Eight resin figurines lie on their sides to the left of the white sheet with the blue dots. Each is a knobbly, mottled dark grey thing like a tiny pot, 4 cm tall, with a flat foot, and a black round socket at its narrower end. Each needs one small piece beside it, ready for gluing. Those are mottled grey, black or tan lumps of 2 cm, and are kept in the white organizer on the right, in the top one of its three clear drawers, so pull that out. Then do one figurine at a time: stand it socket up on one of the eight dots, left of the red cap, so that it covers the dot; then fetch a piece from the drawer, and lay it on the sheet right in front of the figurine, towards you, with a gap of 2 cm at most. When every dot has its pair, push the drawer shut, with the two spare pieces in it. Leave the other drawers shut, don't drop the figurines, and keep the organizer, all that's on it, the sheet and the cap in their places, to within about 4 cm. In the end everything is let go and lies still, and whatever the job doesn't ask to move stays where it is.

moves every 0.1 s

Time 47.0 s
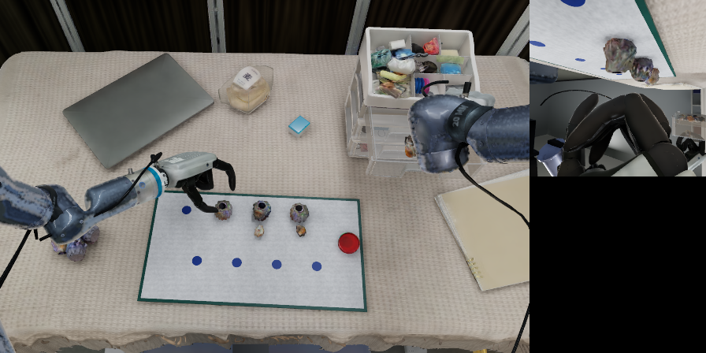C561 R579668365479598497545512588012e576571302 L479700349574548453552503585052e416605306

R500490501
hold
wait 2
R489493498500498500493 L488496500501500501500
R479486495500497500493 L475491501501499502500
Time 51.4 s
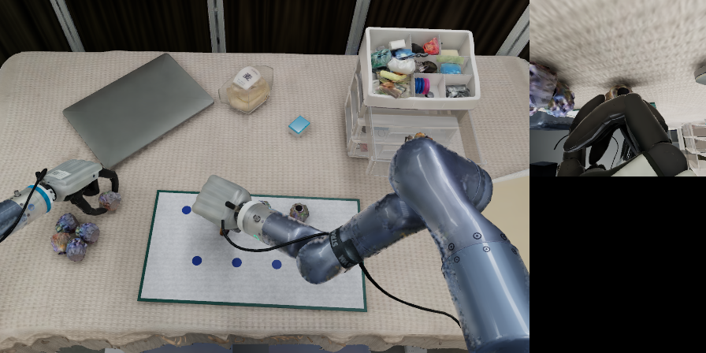C561 R479707339496599491412501547028e550610310 L418715354565572474537500593033e401620290

R500473503 L501490499500500500472
R499490503 L500479500
L498466505
L497463505
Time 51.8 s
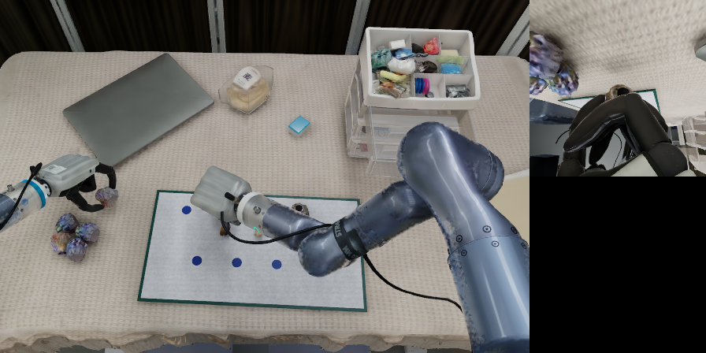C561 R479700340495599491412500547028e551605311 L419706353565572474538500593033e398610292

L498477504
L498491504
hold
hold
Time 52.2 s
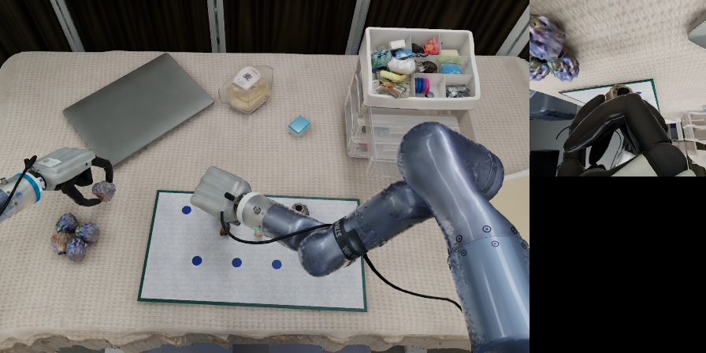C561 R479700340495599491412500547028e551604311 L418703354565572474537500593033e397605293

L499499501
L499499501
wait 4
R509489503 L504492500504502503490
R517479506501500500500 L509485500509505506490
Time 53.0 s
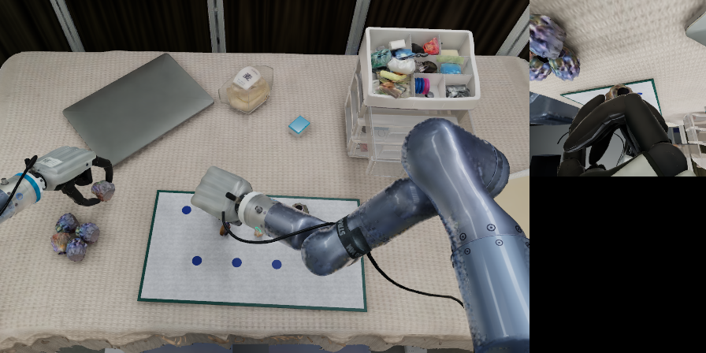C561 R480697340495599491411500546028e553602311 L419701353561576476540497592033e396604293

R534470516504501498505 L518485501516508509490
R546468519506501497505 L523490501521510513490
R555466523508501496505 L529494498524510513490
R559465524508501496500 L532496498526510514490
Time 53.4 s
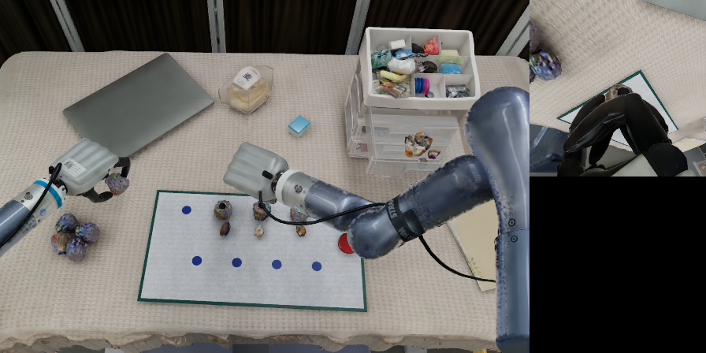C561 R498684347499600499411499546030e566589309 L428697354539592496557479579033e395605291

R561465524508501496505 L536499496525509515490
R561465524509500495505 L537500497525509515490
R562468523509500495506 L538502496524509517490
R563469524509500495505 L539504496523509520490
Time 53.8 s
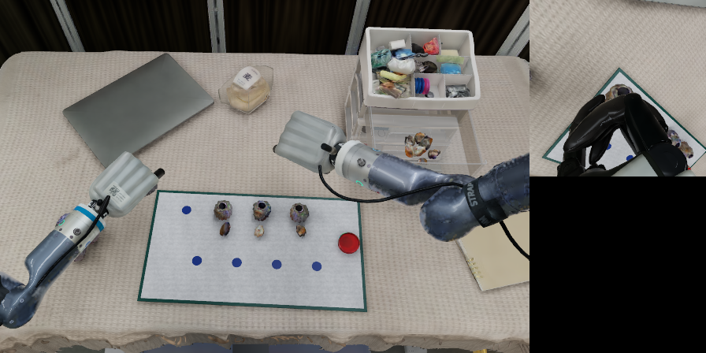C561 R520671355504599510411499545034e581577301 L442696354513595528575471560033e399618290

R566475525509501494505 L539506496520510520490
R568479526509500494500 L536509496519510521490
R569487525509500495505 L529513496517510520490
R570492526510500494500 L525518496515510517490
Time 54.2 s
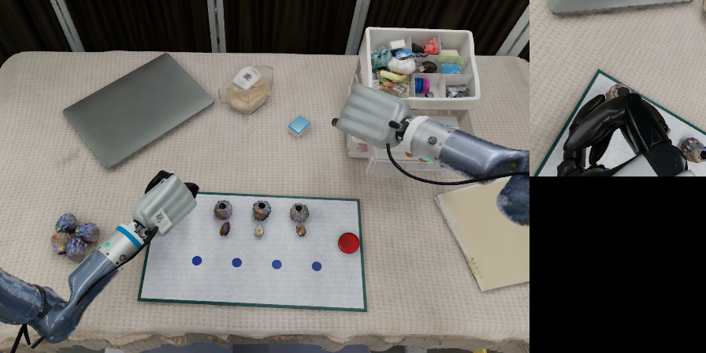C561 R546664365510597522410499544037e590573294 L454700354491584554589483542033e407630289

R568498524508500495500 L515522497511507512490
R566500523508500495500 L510526496507505507490
R558510519507500496500 L505516496503503503490
R549518516505500497500 L504506496
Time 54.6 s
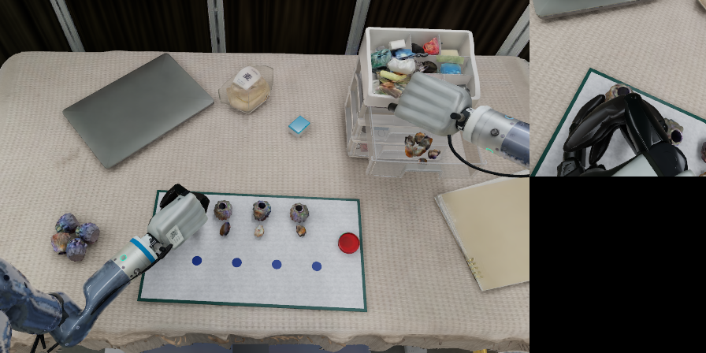C561 R571665374515593532410499545037e595581292 L457707353487577562593488535033e413638286

R529527508 L502501498
R513531503 L501501498
R503520499 L502501498
R501508498 L502501498
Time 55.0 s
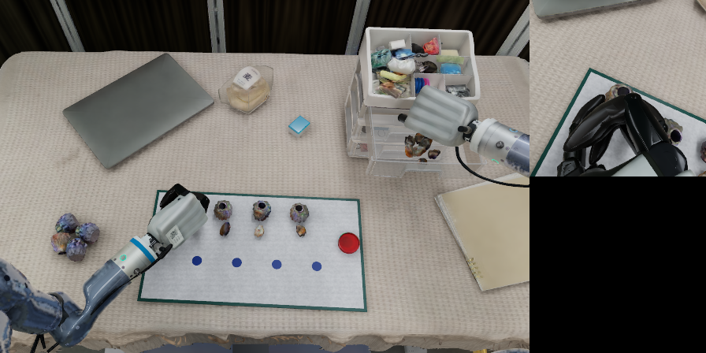C561 R577674376517593533410500544037e596592293 L457707353487577562593488535033e413638286

R501500500 L501501498
hold
hold
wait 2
R501508500 L500507500
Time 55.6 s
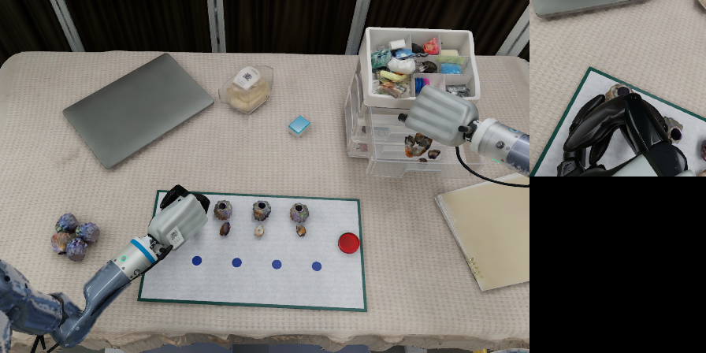C561 R577674376517593534410500544037e596593293 L457708353487577562593487535033e414639285

R501517499 L500514500
R500522498 L501514499
R499522499 L501510499
R499516499 L500504500499500500530
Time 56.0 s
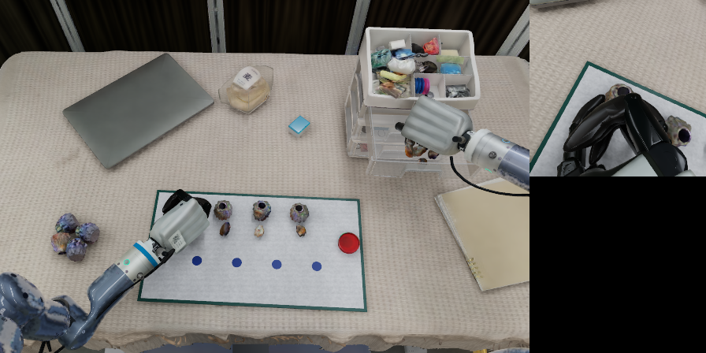C561 R577682376517593534410500545037e595600294 L458712352488578562593487535033e417643282

R499512499 L499501500499499500530
R500506500500500500478 L498499501500499501524
R499504499500500500478 L497499503501500501507
R500503499500499500482 L498487503
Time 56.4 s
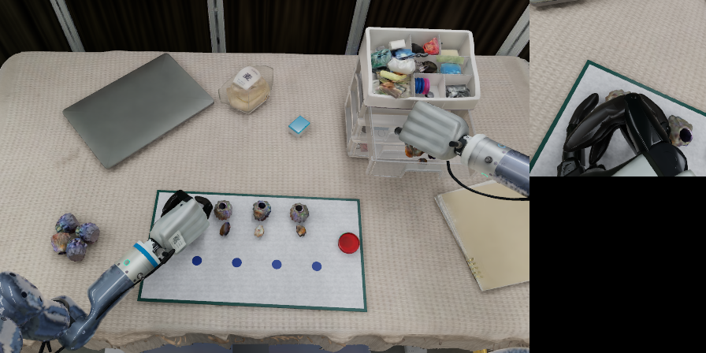C561 R577684376516593534410500544017e595602294 L458712352487578561593488535051e416642283

R500503500500500500495 L499476501
R500502500500500500495 L498466503
L496462504
R500501499500500500493 L497476504
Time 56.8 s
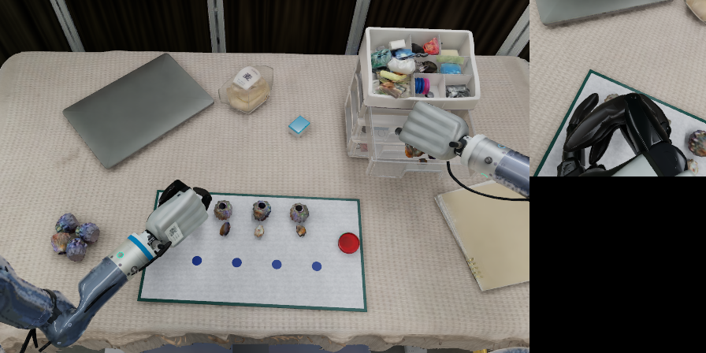C561 R577684376516593534410499544011e595603294 L458700352487578562593488535052e409632289

R500501499500500500494 L497492504
R500488499500500500494
R500475499
R500461503
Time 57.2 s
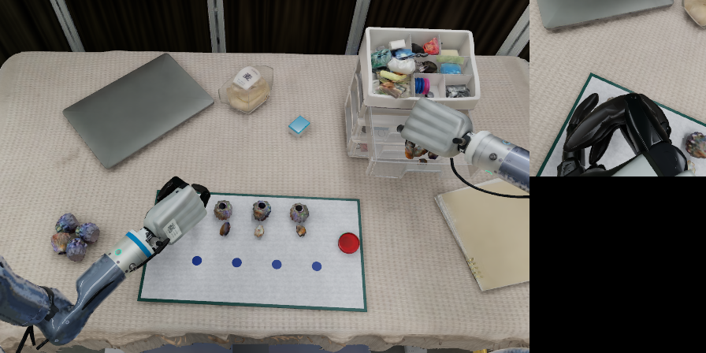C561 R577679375516593533410500544011e596597293 L458699352487578562593488535052e409631290

R501456503
R501472503
R502489502
hold
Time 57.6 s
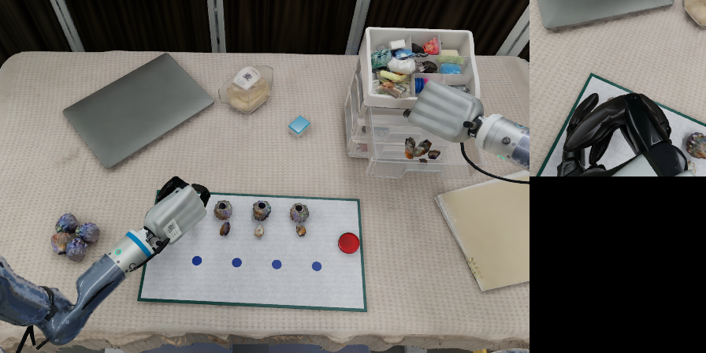C561 R577670375516593534410499544011e596588293 L458699352487578562593488535052e408630290

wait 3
R493489499 L492496498496496499500
R486479497500499500494 L483492496492492498500
R467479493500497500494 L476493497486486495500
R452487488499496500494 L475496496481482493500
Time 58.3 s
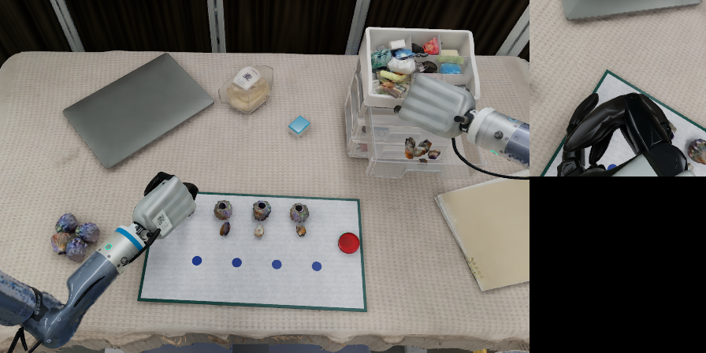C561 R568664373516593534409500542011e595580292 L451697351484587546586490550052e403623291

R439495482497495502494 L474498496479479491500
R437497482497495502494 L472499496479478489500
R435500481497495502494 L472499495480477486496
R435502482497494502494 L472499495481476485500
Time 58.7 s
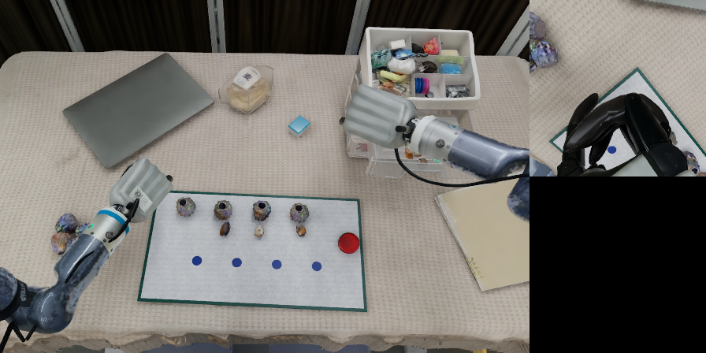C561 R543663366512594532406500535011e590575294 L440696349491599514564495577052e397611291

R435507481497494502494 L473500494482476483500
R435511480497494501494 L473500494484476482500
R436517479495494502494 L472500494486476481500
R436521480496494502494 L472500494487476481500
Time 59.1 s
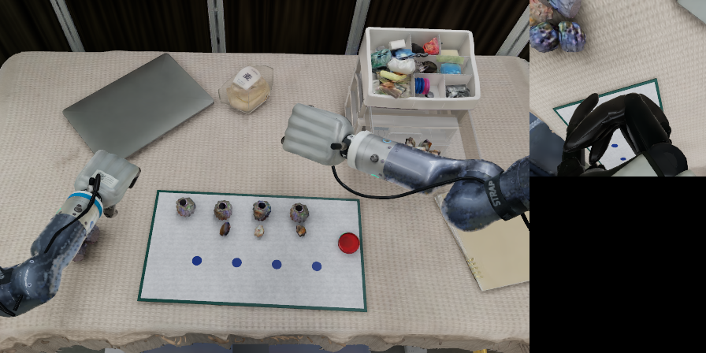C561 R518668359509595530404500527011e583580301 L429696347518598493533501594052e392601288

R438526480496494501494 L472501494489476480500
R438529479495494502494 L474501493491476479500
R440530481496494501494 L472501493493476478500
R440530481497494501494 L472501493495476478500
